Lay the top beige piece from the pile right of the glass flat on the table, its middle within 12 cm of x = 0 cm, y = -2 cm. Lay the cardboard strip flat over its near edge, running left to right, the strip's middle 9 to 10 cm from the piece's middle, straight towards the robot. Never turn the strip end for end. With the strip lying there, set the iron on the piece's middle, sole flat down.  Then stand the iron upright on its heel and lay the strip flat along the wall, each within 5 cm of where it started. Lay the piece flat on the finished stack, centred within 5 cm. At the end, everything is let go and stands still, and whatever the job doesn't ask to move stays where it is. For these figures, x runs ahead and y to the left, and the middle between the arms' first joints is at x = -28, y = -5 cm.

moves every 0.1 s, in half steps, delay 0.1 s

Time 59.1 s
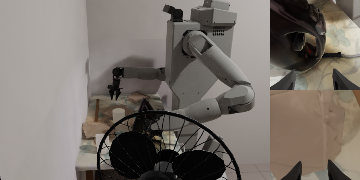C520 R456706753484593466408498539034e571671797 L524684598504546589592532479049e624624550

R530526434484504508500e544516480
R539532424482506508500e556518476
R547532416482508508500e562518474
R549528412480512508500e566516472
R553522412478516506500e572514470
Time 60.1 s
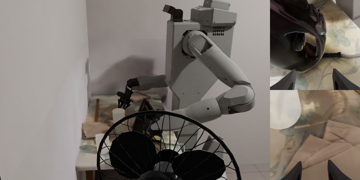C520 R476714716456574448425502566034e601675783 L524684598504546589592532479049e624624550

R574506445482528494500e586494463
R572504454484528492500e584490463
R572504462486528488500e580488463
R568504468488528488500e574486465
R564502474490526488500e568484470
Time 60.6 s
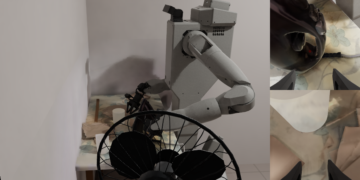C520 R491714707448571452445515582034e618673776 L524684598504546589592532479049e624624550

R560502480492522488500e560482474
R554502484494518488500e552484478
R544500488496514490500e542486480
R534500490496510492500e532488484
R522500494496506494500e520492492
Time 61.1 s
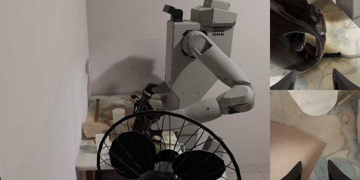C520 R500714705447573457458522588034e628670771 L524684598504546589592532479049e624624550

R512500496e510496496
R506500498
hold
hold
hold
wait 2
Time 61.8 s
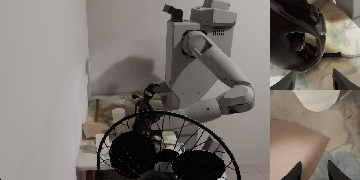C520 R502714704448574457459523588034e630670770 L524684598504546589592532479049e624624550

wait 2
R500506496
R500516494
R498522492
R498526494
R496520496e488502516
R496518496e486502520
